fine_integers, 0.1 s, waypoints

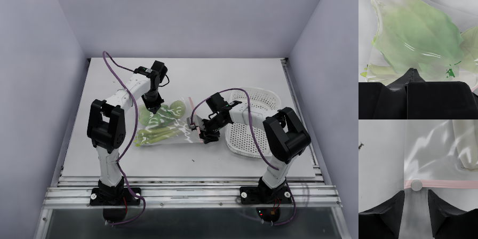R 252 -70 32, -11 56 -82, 99 17 -2, 36. L 353 159 110, 21 12 -97, 44 -90 -2, 0. Camera -196 51 972, 50 -1 -86, -1 -100 0
25202,-7008,3165,-16917,-19906,-5130,3590,35350,15861,10995,-29688,-6851,-3611,0

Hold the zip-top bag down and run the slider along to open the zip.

25245,-6949,3173,-16945,-19858,-5234,3617,35541,15866,10052,-29749,-6879,-3554,0
